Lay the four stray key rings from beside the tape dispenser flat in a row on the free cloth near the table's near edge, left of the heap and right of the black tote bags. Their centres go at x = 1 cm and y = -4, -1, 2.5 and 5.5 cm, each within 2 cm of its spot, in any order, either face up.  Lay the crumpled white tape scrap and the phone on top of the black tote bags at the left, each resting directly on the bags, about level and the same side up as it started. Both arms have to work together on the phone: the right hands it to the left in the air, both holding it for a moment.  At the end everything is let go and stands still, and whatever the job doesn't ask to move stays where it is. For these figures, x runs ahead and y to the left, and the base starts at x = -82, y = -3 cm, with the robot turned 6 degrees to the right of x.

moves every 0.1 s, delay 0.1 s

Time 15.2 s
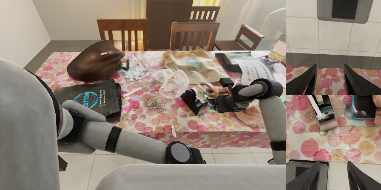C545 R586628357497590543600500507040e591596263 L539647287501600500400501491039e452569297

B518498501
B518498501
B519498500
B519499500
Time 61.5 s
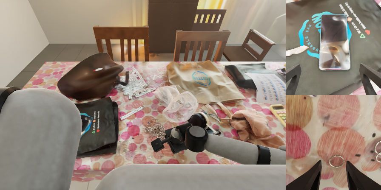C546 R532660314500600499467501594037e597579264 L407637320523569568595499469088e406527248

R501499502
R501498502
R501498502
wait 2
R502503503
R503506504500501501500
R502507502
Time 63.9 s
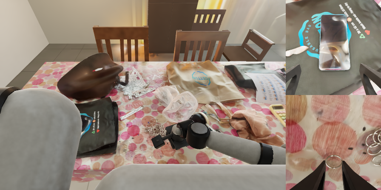C546 R532655317499600501467499594024e598577264 L407637320523569568595499469088e406527248

R503495497
R502500495
R501500495
R501500495
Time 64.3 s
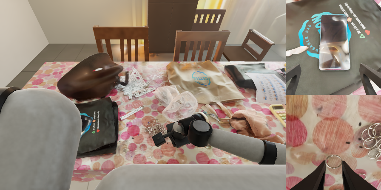C546 R533654318499600501467498594024e599576265 L407637320523569568595499469088e406527248

R501500495
R500500497
hold
hold
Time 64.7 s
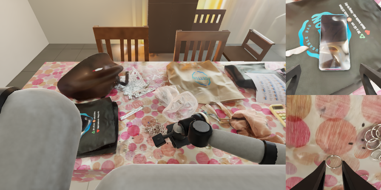C546 R533654317500600500467500595024e599576265 L407637320523569568595499469088e406527248

hold
R491499499
R482498499
R469497500500500502500
R466497502501500503500
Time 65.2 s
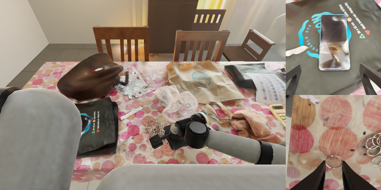C546 R527654315499600498468502595024e596578266 L407637320523569568595499469088e406527248

R464498502
R464498500500500502500
R463497501e476506517
R463496503501500502500e475503518
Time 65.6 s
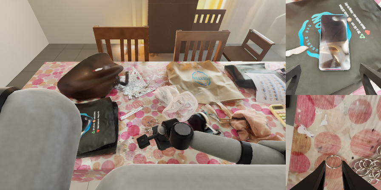C546 R514654314497600497468502595024e587583271 L407637320523569568595499469088e406527248

R462496504501499503500
R462496504502499503500
R463497500501500502500
R463497499500500502500
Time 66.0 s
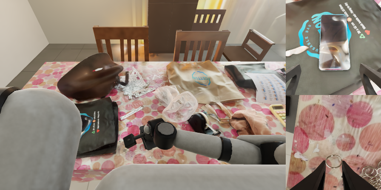C546 R500653313494600496468501595024e577585276 L407637320523569568595499469088e406527248

R462496501e471501514
R462497500501500502500e471499514
R461496502501499503500
R462495504502500503500
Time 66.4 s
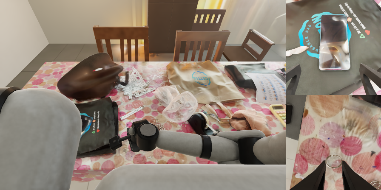C546 R486653312492600495467502595024e566586280 L407637320523569568595499469088e406527248

R462498502501500503500
R461501499501500503500
R470511499
R478518500e480505497
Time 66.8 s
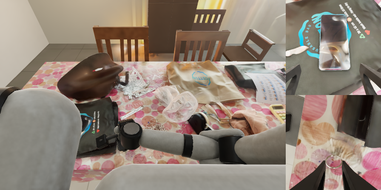C546 R472655312489599495468501595024e555588281 L407637320523569568595499469088e406527248

R489519501e489503497
R495514502
R495508501
R495505501
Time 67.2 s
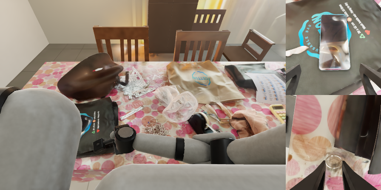C546 R472661312490599496468501595024e552589280 L407637320523569568595499469088e406527248

R496502502500500502514
R497500503500500502512
R497499503501500501508
R498500503
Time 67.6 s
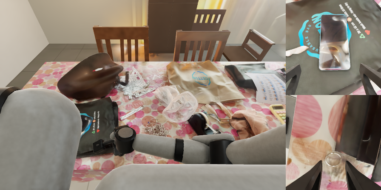C546 R471661312489599495468502595035e551590279 L407637320523569568595499469088e406527248

R498500503
R498500503
R498490502
R498481502
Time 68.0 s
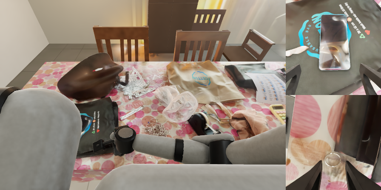C546 R471661312489599495468501595035e552589280 L407637320523569568595499469088e406527248

R507474504
R516474506
R530487509500500497500
R537499510500500496500
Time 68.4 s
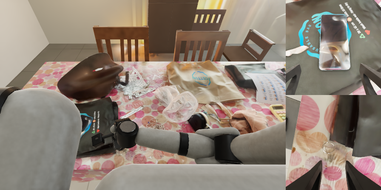C546 R474651315488599497467499594035e557586282 L407637320523569568595499469088e406527248

R538502510500500497500
R537501511
R536500512500500498500
R536501512500501497500e525487503
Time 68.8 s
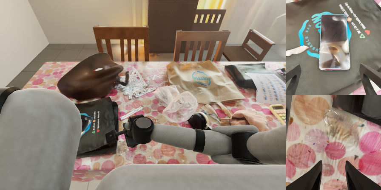C546 R488652319491600497467500595035e567584282 L407637320523569568595499469088e406527248

R536501512e524486502
R535499515502500498500
R536499515
R535500513501500498500
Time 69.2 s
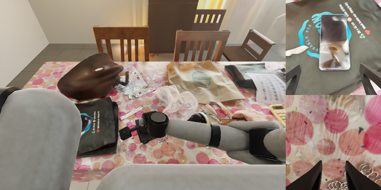C546 R501653323493600497467501595035e577580282 L407637320523569568595499469088e406527248

R535499514
R535499513501500498500
R535499513
R535500513501500498500
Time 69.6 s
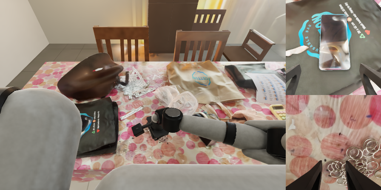C546 R514653327495600497467501595035e585576280 L407637320523569568595499469088e406527248

R535499514
R534498513501500498500
R534498513
R534499513501500498500
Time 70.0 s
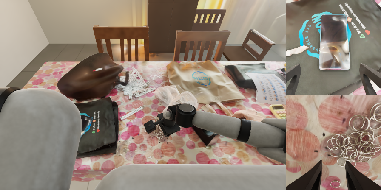C546 R529654333497600498467501594035e592572278 L407637320523569568595499469088e406527248

R535499513
R533499512501500498500
R524499509
R519503506
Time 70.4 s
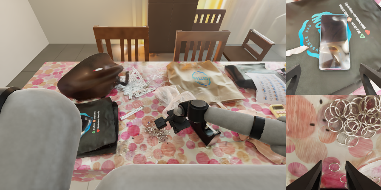C546 R538654336499600499467501594035e596569276 L407637320523569568595499469088e406527248

R516505506501500499500
R519505507
R517505504
R510507502
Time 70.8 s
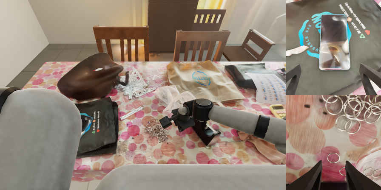C546 R544655339500600500467500594035e597568276 L407637320523569568595499469088e406527248

R504508500
R501509499
R500507500
R499507501
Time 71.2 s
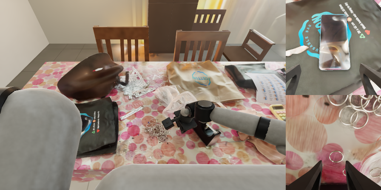C546 R545658338500600499468501595035e597569275 L407637320523569568595499469088e406527248

R500506502
R500503502
R499500502
R499499503
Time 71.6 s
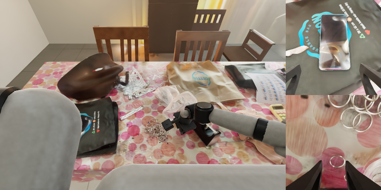C546 R545660338500600498468501595035e596570275 L407637320523569568595499469088e406527248

R500499503
hold
hold
hold
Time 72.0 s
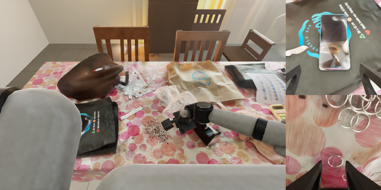C546 R545660339500600499467501595035e596571275 L407637320523569568595499469088e406527248

R502504502
R503507503
R502508502
R500507500
R499505500
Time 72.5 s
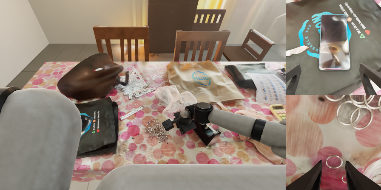C546 R546663339500600499467501595035e595571275 L407637320523569568595499469088e406527248

R499505500
R500504499500500499493
R500504499500500499492
R501502498500500499494
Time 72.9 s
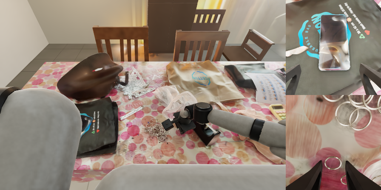C546 R546663340500600499467501594029e595572276 L407637320523569568595499469088e406527248

R501502499
R501500499501500500489
R501500499500501500489
R500501498500501500495
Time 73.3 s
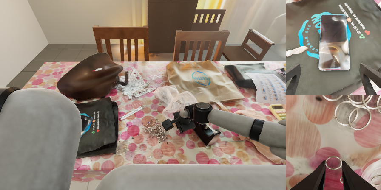C546 R546663340500600500467500594023e595571276 L407637320523569568595499469088e406527248

R500501497
R501492497
R501483497499500500506
R502476498
R503475498
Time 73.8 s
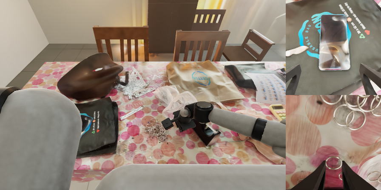C546 R545658340499600501467499594023e596570275 L407637320523569568595499469088e406527248

R503484498
R503495496
R503500495
R502500495
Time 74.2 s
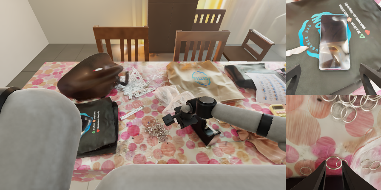C546 R546654341500600502467498594023e598567276 L407637320523569568595499469088e406527248

R501500495
R501500496
R501499497
hold
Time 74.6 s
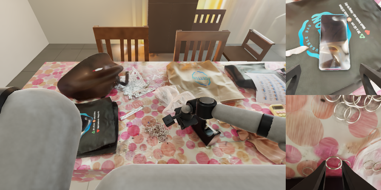C546 R546654340500600500467500594023e598567275 L407637320523569568595499469088e406527248

hold
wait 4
R494499494
R488499487
R480499480
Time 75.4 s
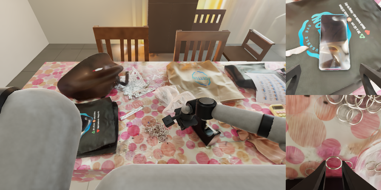C546 R543654337500600499467501595023e598567275 L407637320523569568595499469088e406527248

R478499478501499499500
R476500477
R475500476
R472499479500498501500
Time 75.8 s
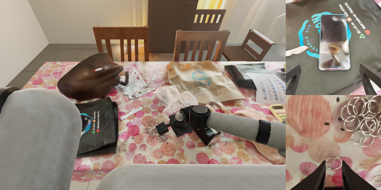C546 R536654327502600499467501595023e597569275 L407637320523569568595499469088e406527248

R470498481
R469498484
R466498485
R464498488501498501500
